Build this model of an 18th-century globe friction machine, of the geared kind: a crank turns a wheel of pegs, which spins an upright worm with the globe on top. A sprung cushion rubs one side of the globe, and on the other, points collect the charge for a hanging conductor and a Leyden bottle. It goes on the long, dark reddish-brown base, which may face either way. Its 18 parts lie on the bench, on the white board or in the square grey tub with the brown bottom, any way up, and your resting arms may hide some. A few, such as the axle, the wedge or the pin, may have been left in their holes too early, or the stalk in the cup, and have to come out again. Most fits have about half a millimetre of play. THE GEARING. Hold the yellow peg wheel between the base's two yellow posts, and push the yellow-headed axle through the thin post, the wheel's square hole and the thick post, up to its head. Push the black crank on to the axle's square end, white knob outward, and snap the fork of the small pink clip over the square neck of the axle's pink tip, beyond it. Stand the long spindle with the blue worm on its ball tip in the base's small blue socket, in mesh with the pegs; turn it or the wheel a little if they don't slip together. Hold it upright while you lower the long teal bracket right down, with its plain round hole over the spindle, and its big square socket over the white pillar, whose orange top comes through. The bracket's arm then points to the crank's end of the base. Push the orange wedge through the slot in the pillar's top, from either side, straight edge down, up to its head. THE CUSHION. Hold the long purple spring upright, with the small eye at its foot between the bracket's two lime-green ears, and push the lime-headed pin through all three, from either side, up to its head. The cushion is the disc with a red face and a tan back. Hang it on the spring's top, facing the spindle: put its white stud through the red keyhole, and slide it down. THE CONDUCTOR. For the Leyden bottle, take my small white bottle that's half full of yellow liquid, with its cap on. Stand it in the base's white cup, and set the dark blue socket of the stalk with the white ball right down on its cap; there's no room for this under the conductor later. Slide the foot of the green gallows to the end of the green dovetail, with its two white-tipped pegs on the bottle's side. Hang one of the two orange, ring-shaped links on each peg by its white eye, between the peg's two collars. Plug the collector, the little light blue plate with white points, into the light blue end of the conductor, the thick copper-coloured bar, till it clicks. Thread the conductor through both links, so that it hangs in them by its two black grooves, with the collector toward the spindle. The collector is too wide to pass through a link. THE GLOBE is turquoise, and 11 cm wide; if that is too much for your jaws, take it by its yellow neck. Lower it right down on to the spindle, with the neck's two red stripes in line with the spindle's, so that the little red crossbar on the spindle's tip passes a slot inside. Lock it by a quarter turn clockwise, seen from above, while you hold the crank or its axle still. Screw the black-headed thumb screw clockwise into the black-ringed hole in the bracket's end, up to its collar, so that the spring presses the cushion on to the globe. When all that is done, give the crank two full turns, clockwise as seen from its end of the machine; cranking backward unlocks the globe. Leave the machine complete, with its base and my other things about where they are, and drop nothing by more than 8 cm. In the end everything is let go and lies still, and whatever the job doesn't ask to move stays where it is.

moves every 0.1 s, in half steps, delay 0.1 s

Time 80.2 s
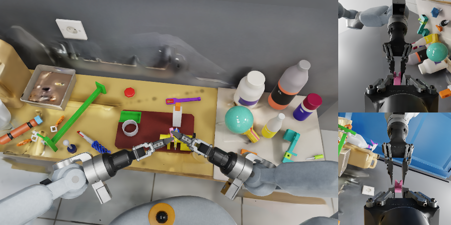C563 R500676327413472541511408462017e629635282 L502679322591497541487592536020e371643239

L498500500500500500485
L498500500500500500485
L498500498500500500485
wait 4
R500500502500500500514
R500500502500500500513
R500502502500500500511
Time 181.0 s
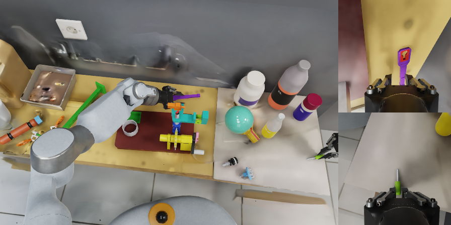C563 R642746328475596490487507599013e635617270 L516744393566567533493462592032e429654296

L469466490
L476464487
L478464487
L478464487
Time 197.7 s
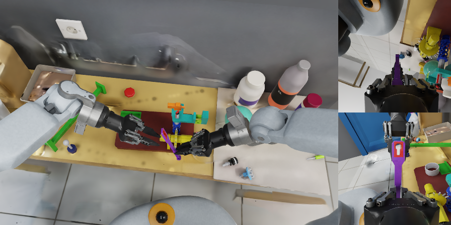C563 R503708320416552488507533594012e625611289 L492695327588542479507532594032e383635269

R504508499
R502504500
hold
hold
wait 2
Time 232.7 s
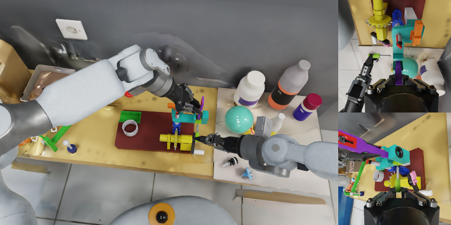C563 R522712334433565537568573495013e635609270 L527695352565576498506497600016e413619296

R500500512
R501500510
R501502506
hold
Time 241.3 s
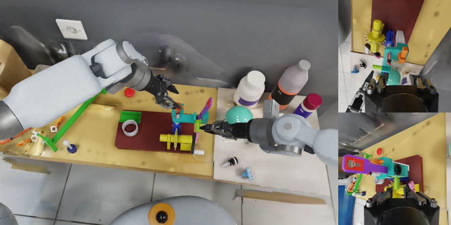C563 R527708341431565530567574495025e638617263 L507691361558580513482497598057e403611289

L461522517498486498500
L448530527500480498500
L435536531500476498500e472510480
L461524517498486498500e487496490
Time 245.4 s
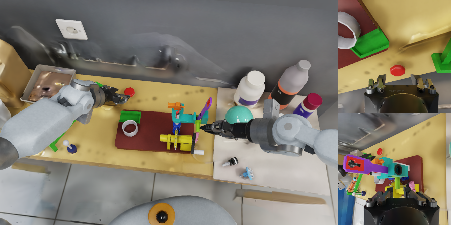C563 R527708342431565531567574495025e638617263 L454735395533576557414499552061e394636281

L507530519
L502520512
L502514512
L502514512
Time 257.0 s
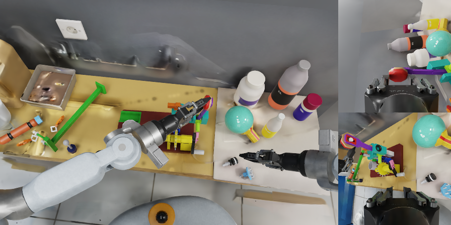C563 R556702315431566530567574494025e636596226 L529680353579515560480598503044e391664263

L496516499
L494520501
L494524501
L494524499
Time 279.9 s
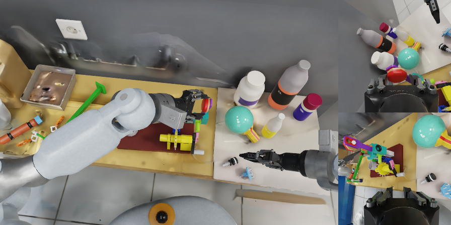C563 R556702315431566530567574494025e636596226 L529686351565566538474566429055e403658280

L501490504
L502494502
R519486497 L494490497
R535472495 L487486492
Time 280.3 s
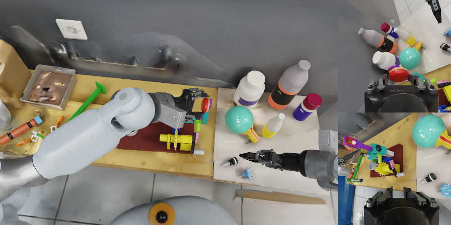C563 R556701315430565530567574494025e635595226 L529685352565566539474567430055e402657280

R550470503500500488500 L476476485
R547474509499498476500e476440497 L470470480
R548470517498496467540e474430513 L482478487
R551478511495492463540 L497492495
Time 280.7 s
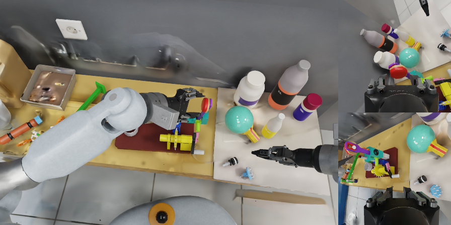C563 R565696316438573529575566494031e632588222 L524680349565565539474567430055e399656278

R551476523497488463531
R552476535497488463512e480444546
R551482552499488464500e472426573
R553496552499488464500
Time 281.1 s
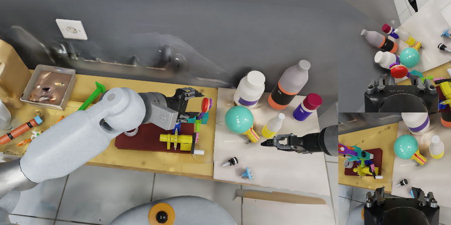C563 R576691321457588523590544498066e629579228 L524680349565565539474567430055e398656277

R532500533499492478500
R523506536500490482500e477462561
R531516551501488476500e477466580
R532516547499490476500
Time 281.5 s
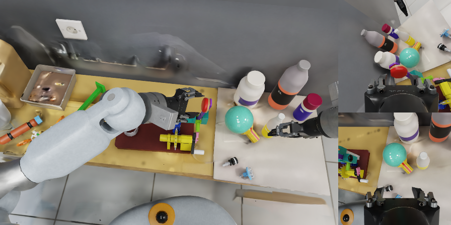C563 R583692330472594521596527505067e625571241 L524680349565565539474567430055e398656277

R526526544503488480500
R526538548506486483500e487496567
R525542550506486485500e478488574
R534552533508484485500
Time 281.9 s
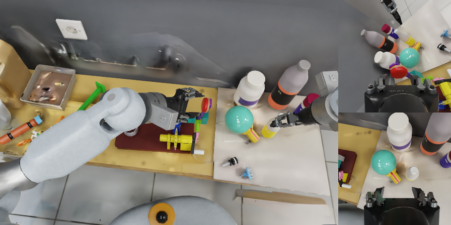C563 R589697340484596523598513515067e624570253 L524680349565565539474567430055e398656278

R533560525514486490500
R528562514513488494500e501514535
R519542507508492497500e487496533
R521538497506494499500
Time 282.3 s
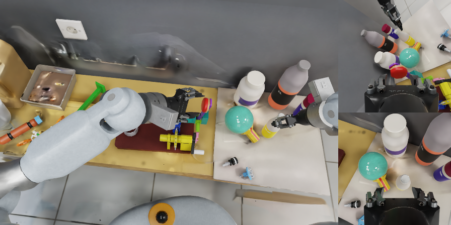C563 R595708347488594531597504525067e624573261 L524680349565565539474567430055e398656278

R520536501510494501500
R517538496510496501500
R515530496510496501500
R511524495506496501500
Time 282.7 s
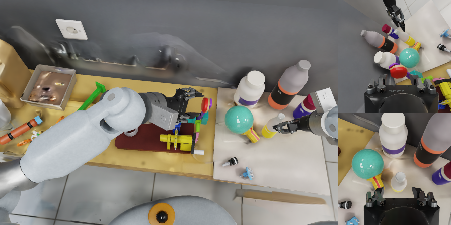C563 R598715347486591539595502531067e625576263 L524680349565565539474567430055e398656278

R506514497
R504510503504500503500
R501512504506498503500
R502514500506498503500
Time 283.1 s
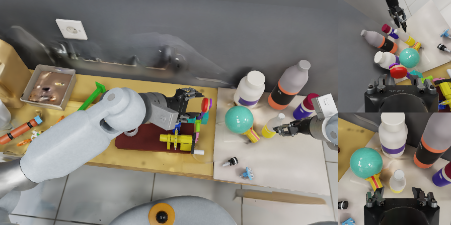C563 R599717348484590541595502532067e626578263 L524680349565565539474567430055e398656278

R502510500
R504512501504500503500
R501510504506498501500
R502512500504498501500
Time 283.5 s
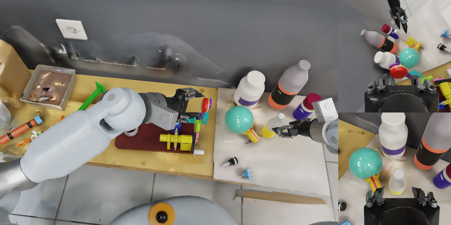C563 R599719349482588544594502533067e627580263 L524680349565565539474567430055e398656278

R502506498
R503504496
hold
hold
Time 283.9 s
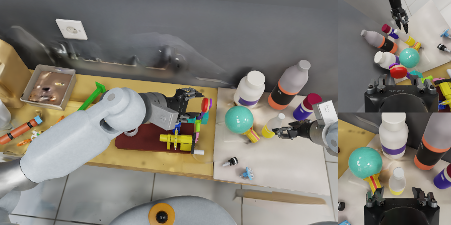C563 R599720348482587545594502534067e628582263 L524680349565565539474567430055e398656278

hold
R499512508
R496526516
R491532521
R491530519500498502500
R494518513
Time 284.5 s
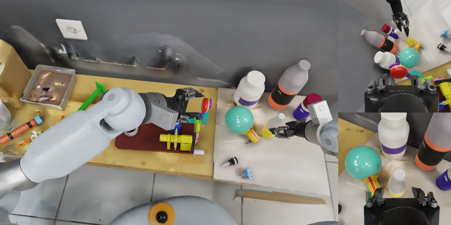C563 R598725351482587545594502534067e631587264 L524680349565565539474567430055e398656278

R498514512
R496514512
R497516510
R499510506
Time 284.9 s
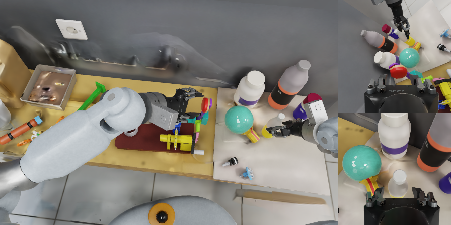C563 R597728353481587545594503535067e633593265 L524680349565565539474567430055e398656278

R499508506
R499508506
R499508506
R499508506
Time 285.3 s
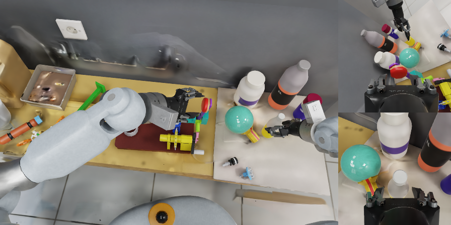C563 R597730354481587545594503535067e634596265 L524680349565565539474567430055e398656278

R499508506
R499508506
R499504504500500498460
R500500502500500498460
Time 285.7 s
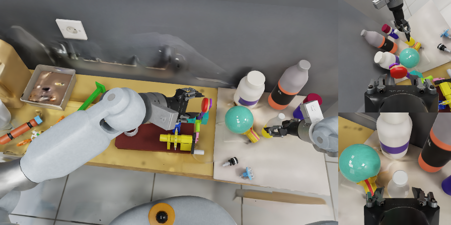C563 R597732355481587545594502535061e634599264 L524680349565565539474567430055e398656278

R498500502500500500460
R498500500500500502460
R498500500500500502460
R500500500500500500460
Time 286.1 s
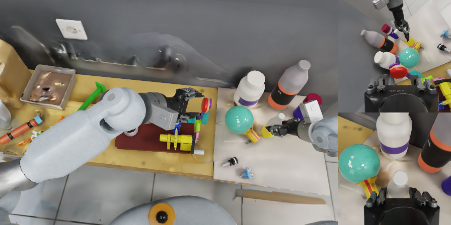C563 R597732355481587545594502535049e634598264 L524680349565565539474567430055e398655277

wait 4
R495480493 L483490494
R488460484 L465478487
R471448476 L443470492
R460450466 L436472493
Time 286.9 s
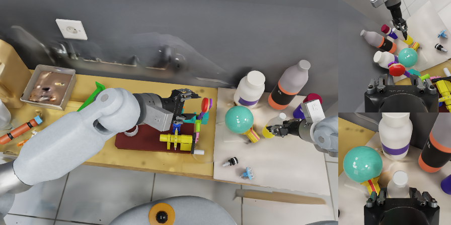C563 R595727353482588545594502534049e633593265 L520678347565566538474566430055e395654275

R462462467 L446480499
R458466470501500508490 L444480498
R452464469500502518490 L434480497
R450464467497500520490 L427480500
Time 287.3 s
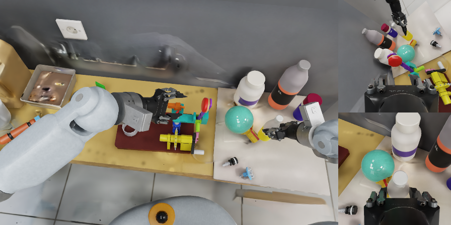C563 R587720346478587545594506534049e629583263 L508674345565566538474566430055e388652268

R450464471497500520490 L432482499e468500453
R441462474497502522490 L431482501e472502454
R439462473499502524490 L431482501
R462476485500500514490 L453488504
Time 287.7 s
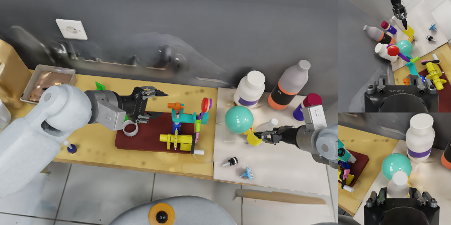C563 R576712340465583543592522532049e627577259 L495670344565566538474567430055e381651259

R462478485498500512490 L453488504502498500500
R446470484498502516490 L442486498
R432466480500500518490 L425482502
R455476488500500512490 L451488505
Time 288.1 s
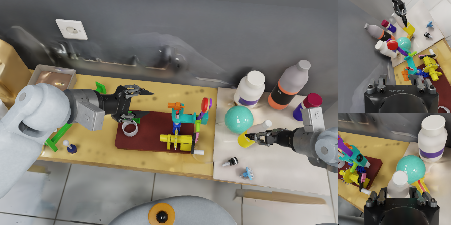C563 R566708337457580542590532531049e627576257 L484667343566565538473567431055e377648252

R455478492499500510490 L451488505
R440472494498500514490 L442486498
R424466492500500516490e500500502 L425482504
R450478495501500510490e497498504 L451488503e491502475
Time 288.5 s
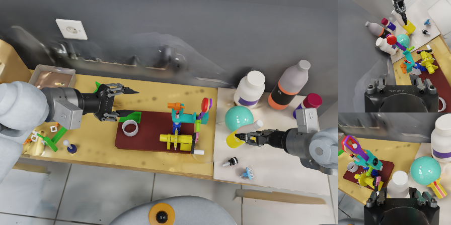C563 R556703335450576542587541529049e627576255 L474664343566565538473567431055e374646246

R450482495501498508490 L451488503e493502477
R439476500499500510490 L441484500
R422470497498498512490 L425480504
R448478499501498508490 L451486503
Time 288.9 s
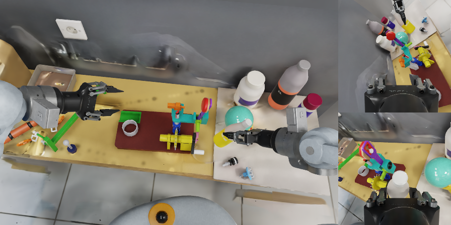C563 R545699334446573541584546528049e628578256 L463662342566565538473567431055e371645241

R447482501501498508490 L455488504
R437482505499500508490 L448486499
R421476505499500510490 L433482503
R445480502501498506490 L457486502
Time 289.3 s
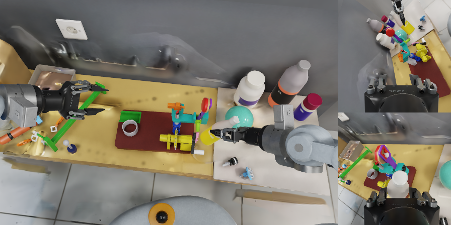C563 R534696335443571541582550527049e631586258 L454659342566565538473567431055e370642236

R445482506501498506490 L465488503
R436486511 L466490499
R419478513501498508490e528644520 L455488502
R442480508501498508490e514592514 L469490504
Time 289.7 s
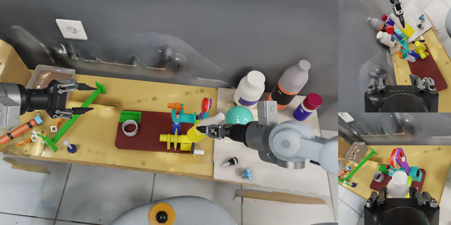C563 R523693337441570540581552527049e635599262 L447657341566565538473567431055e369641234

R448488511501500506490 L483494504
R439494516 L494496501e495482495
R426500512 L494498501e495480493
R453504506 L494502501
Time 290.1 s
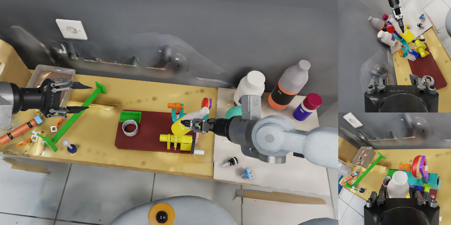C563 R511690340439568541579555527049e631600274 L445656342565565539474567431055e368639232

R454506510 L496500501
R440504522500502500490 L496500501
R428502524
R452502512
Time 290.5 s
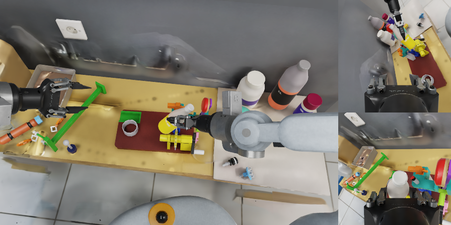C563 R500691343440568541580554526049e619591290 L445656342565565539474567431055e368638232

R455506516501498496490
R442512524501500494490e441508562 Le496484497
R427510530503498492490e434516568 Le496484497
R451506515
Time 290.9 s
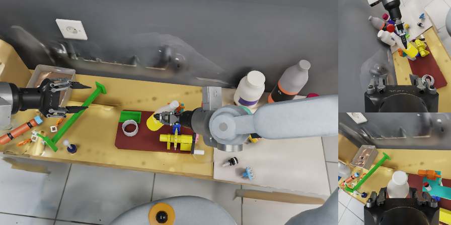C563 R490693347442571541582551527049e607590302 L444656342565565539474567431055e368637231

R453510518501498496490
R446522525501500492490
R431524529503498490490e426530556
R455516518503500492490e465540536
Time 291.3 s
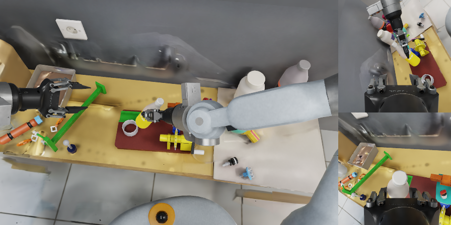C563 R480697351446574541584546528049e595591312 L444656342565565539474567431055e368636231

R456522514501500492490
R447534517502498486490
R438538524502498482490
R461522519503500490490e456540526 Le498486500
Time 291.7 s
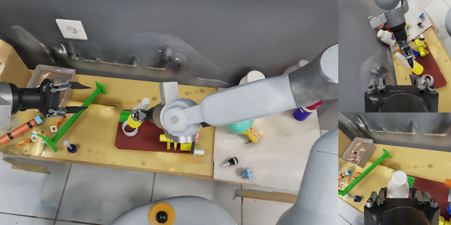C563 R471704354454578541588537528049e582597320 L444656342565565539474567431055e367636231

R468526516504498486490e460550525 Le498486500
R468542510500500482490
R458536508502498482490
R473526508502500486490
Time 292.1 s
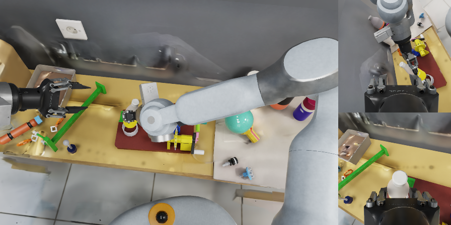C563 R465711357463583542592526530049e570603325 L444656342565565539474567431055e367635231

R481522507504500486490e466542511
R487522506504500486490e476552511
R482522498499500490490
R486514500499498490490
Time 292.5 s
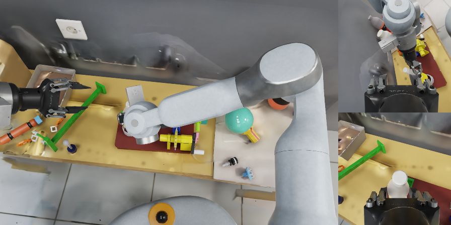C563 R462716358473585544594515530049e562609327 L444656342565565539474567431055e367635231

R490508503501500492490e483530504
R493506505e497536504
R492510499501500496490
R498508502501500492490 Le498488500
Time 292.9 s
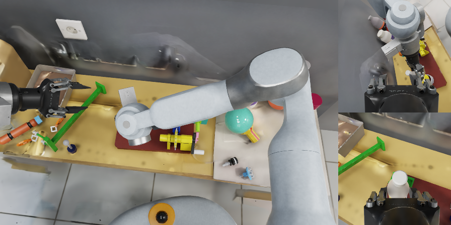C563 R461718358478587544595509530049e558614328 L444656342565565539474567431055e367634231

R494506501501498490490 Le498488500
R496508501501500490490e482522501
R495506503503500494490e492528501
R492504499
